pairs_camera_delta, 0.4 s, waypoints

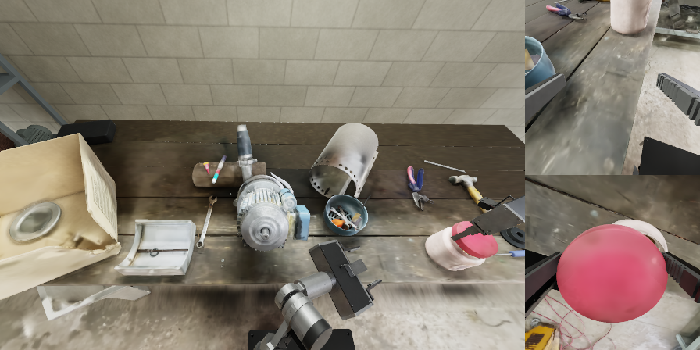R 580 159 565, -3 59 81, 94 -25 22, 91. L 297 256 577, 81 5 59, 34 76 -54, 88. Camera 701, 2 -59 -81

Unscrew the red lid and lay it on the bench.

R: position x=-20 y=-3 z=-2 rotation rx=+0.5 ry=-0.4 rz=-0.9 grip=-31 | L: position x=+0 y=+0 z=+0 grip=-1
